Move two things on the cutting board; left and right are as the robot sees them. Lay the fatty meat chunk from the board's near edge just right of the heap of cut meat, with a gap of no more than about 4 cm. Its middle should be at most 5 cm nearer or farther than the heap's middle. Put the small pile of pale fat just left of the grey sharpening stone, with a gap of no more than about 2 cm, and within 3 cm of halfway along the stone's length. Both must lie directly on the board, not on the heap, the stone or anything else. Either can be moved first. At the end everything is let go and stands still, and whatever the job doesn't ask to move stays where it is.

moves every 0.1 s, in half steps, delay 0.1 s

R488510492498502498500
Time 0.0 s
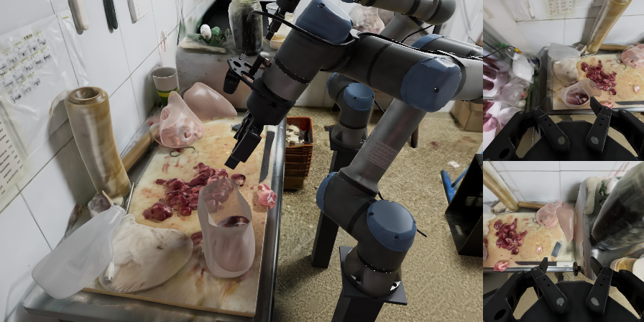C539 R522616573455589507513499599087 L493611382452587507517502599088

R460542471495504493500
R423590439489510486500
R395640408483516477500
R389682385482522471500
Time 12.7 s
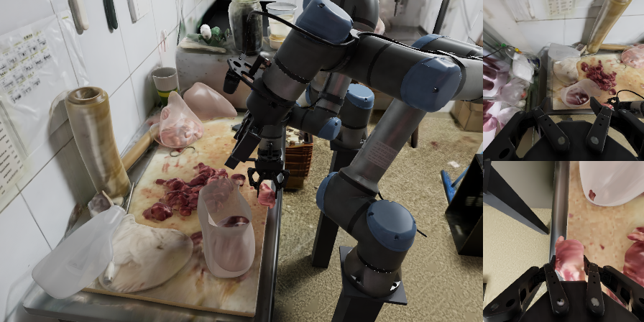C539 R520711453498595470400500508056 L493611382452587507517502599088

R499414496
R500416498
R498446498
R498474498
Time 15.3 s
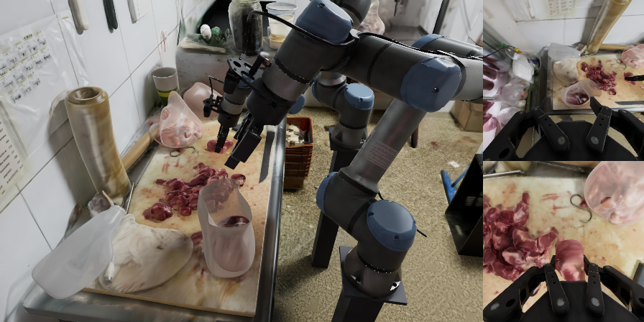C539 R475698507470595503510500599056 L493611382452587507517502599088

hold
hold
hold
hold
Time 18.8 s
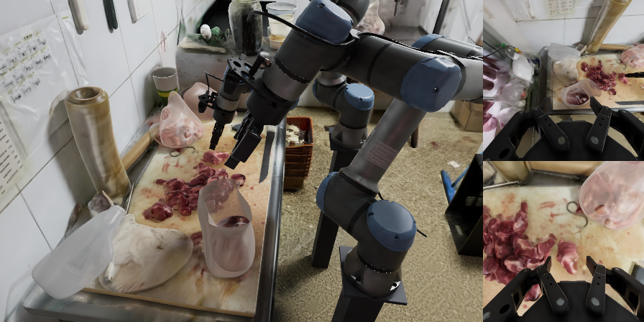C539 R472691508470595504513500599083 L493611382452587507517502599088

R538400499
R549410499
R547426499
R528458497
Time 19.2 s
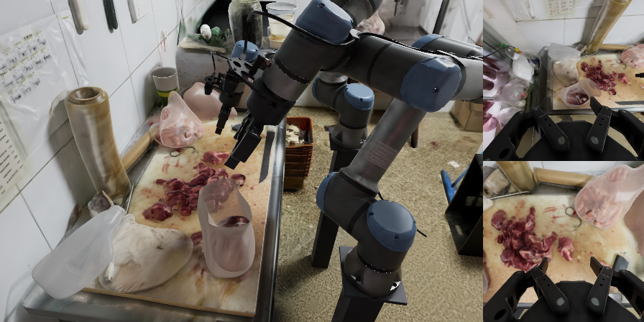C539 R479676508469595504513500599087 L493611382452587507517502599088

R512484500
hold
hold
hold
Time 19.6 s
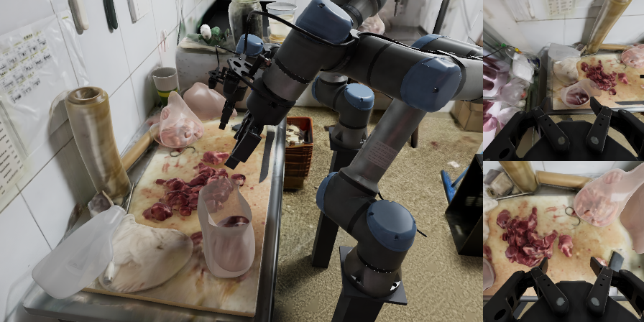C539 R481672507469595504513500599087 L493611382452587507517502599088

hold
hold
hold
hold
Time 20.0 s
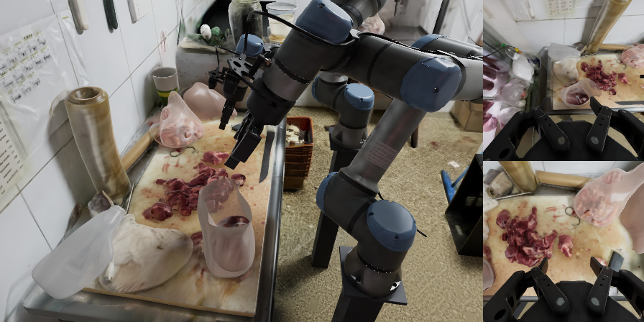C539 R481672507469595504513500599087 L493611382452587507517502599088

hold
hold
hold
hold
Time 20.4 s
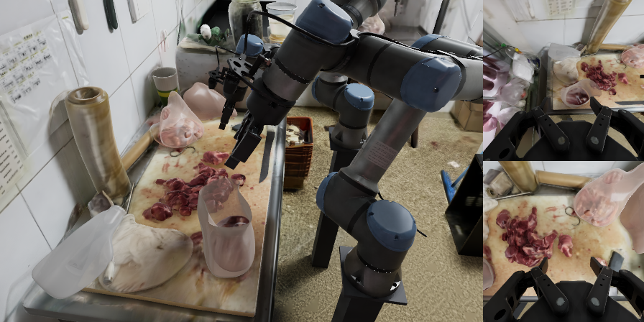C539 R481672507469595504513500599087 L493611382452587507517502599088

hold
hold
hold
hold
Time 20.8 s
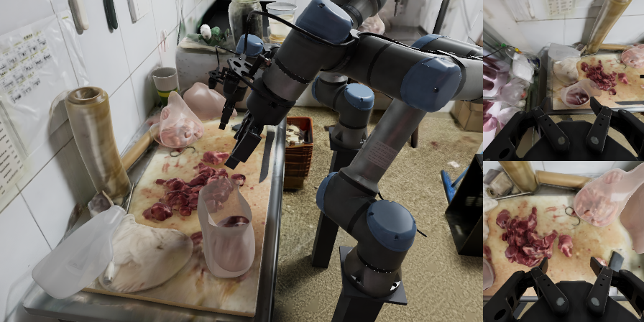C539 R481672507469595504513500599087 L493611382452587507517502599088

done
